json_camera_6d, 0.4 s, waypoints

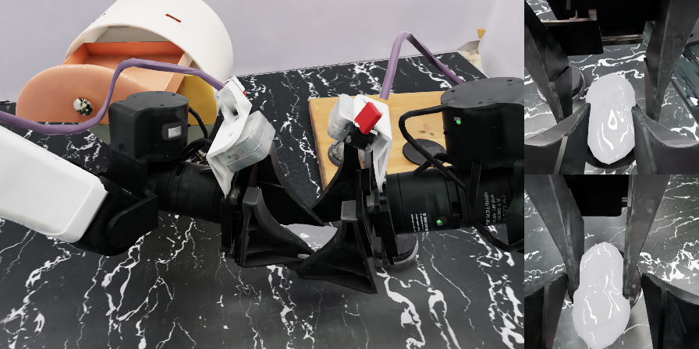R 53 68 407, -92 15 37, 19 -65 74, 69. L 51 66 403, 98 19 -12, -21 67 -71, 36. Camera 433, -6 -73 -68
{"right": {"position": [0.053, 0.068, 0.407], "rotation": [-0.348, -0.747, -0.566, 0.193, -0.648, 0.737], "gripper": 0.069}, "left": {"position": [0.051, 0.066, 0.403], "rotation": [0.054, -0.718, -0.694, -0.212, 0.671, -0.710], "gripper": 0.036}}

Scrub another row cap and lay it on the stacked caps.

{"right": {"position": [0.051, 0.062, 0.404], "rotation": [-0.325, -0.738, -0.591, 0.182, -0.662, 0.727], "gripper": 0.055}, "left": {"position": [0.045, 0.060, 0.401], "rotation": [0.046, -0.715, -0.698, -0.195, 0.678, -0.708], "gripper": 0.024}}
